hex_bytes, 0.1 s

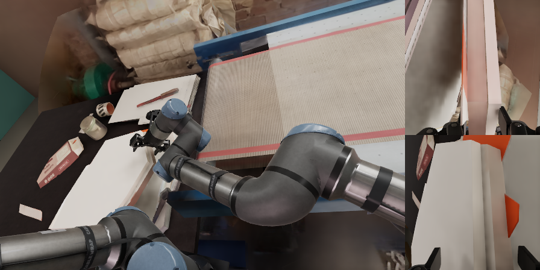R -514 681 576, -77 63 4, 63 76 14, 88. L -597 688 285, -27 13 95, -24 -97 6, 40. Camera 899, -27 73 63, 94 35 0

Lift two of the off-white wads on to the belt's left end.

80080080C800800800000800800800800800800A84
